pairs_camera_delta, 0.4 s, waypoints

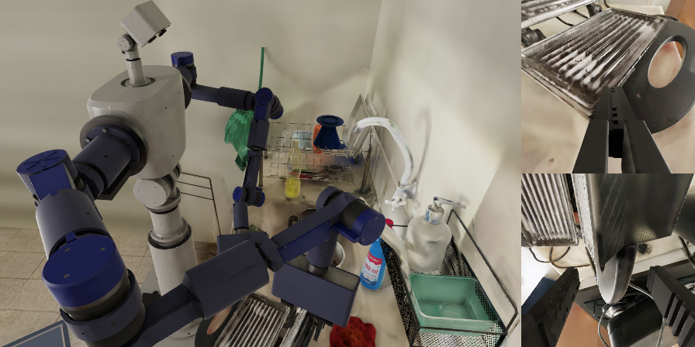R 88 304 658, -10 91 40, 88 27 -40, 47. L -44 321 947, 9 90 -44, -99 6 -8, 0. Camera 857, 0 -83 -56

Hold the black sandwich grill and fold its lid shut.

R: position x=-12 y=+5 z=+7 rotation rx=+0.3 ry=+0.3 rz=+0.2 grip=-7 | L: position x=+0 y=+0 z=+0 rotation rx=+0.7 ry=+0.0 rz=+0.0
